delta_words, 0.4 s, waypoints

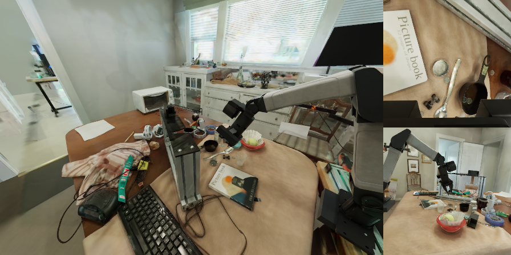R 178 392 497, -39 91 11, -65 -36 67, 24. Camera 516, -1 51 86, 100 1 0

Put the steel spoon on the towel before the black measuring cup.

R left 11 up 22 away 12 tipaway 3 ccw 1 tipleft 3 open 2
